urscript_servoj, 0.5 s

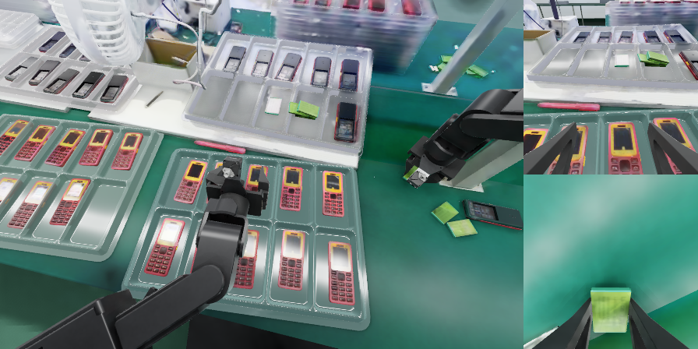R joints -75 51 114 -81 18 52 -10, 513 -369 12, 0 1 -100, 74 67 0, 34. L joints 2 -19 -56 112 4 49 -25, 474 60 109, 95 -16 -26, -17 -99 0, 70. Torso joints 51. Base. Camera 217 26 529, 50 0 -86, 0 -100 0
servoj([-1.3050, 0.8824, 1.9924, -1.4141, 0.3100, 0.9135, -0.1797]) # right
rq_move(169) # right
servoj([0.0333, -0.3337, -0.9832, 1.9547, 0.0731, 0.8539, -0.4415]) # left
rq_move(77) # left
set_torso([0.051])
set_base([0.000, 0.000, 0.0000])

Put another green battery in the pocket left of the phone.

servoj([-1.3244, 0.8821, 1.9848, -1.4505, 0.2551, 0.9976, -0.1253]) # right
rq_move(255) # right
